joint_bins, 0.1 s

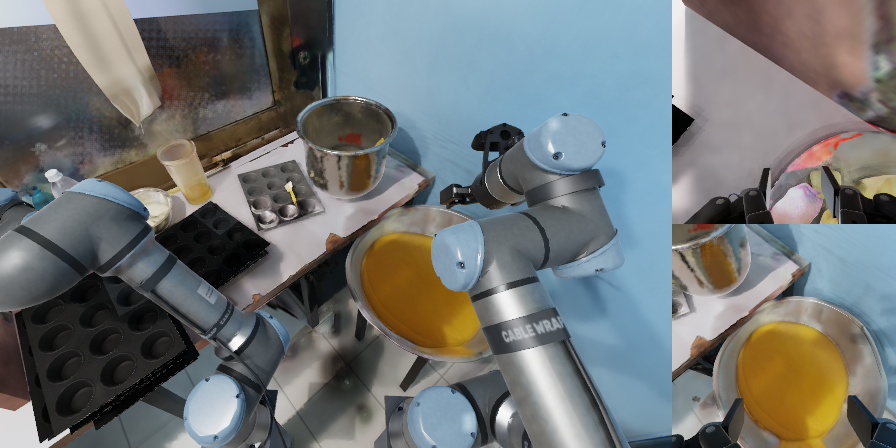R joints -73 -53 -113 -77 81 15, 372 -287 415, 49 -1 -87, -1 -100 1, 88. L joints -22 -129 -79 -64 111 259, 297 864 66, -34 12 -93, 21 98 5, 47. Camera -106 -22 911, 64 3 -77, 4 -100 0

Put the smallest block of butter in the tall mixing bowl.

128 128 128 128 128 128 255 129 127 130 127 126 127 141
